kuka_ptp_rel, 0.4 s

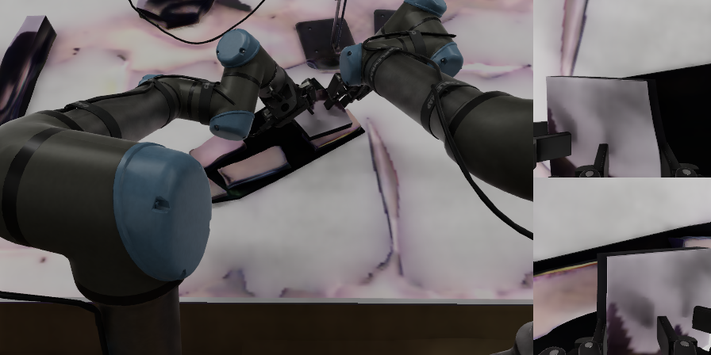R joints -77 -121 -86 -62 120 -190, 656 -163 126, -12 49 -86, -37 79 50, 44. L joints -103 -117 -98 -35 66 140, 621 -77 126, 19 -46 -87, -34 80 -50, 44. Camera 1 -1 862, 51 1 -86, 1 -100 -1

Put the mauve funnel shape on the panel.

R: PTP_REL {A1 -0.36, A2 -3.68, A3 4.87, A4 -2.38, A5 0.05, A6 -1.67}
R: GRIP(44.0)
L: PTP_REL {A1 0.56, A2 -2.91, A3 2.68, A4 0.37, A5 -0.41, A6 -0.10}
L: GRIP(44.0)
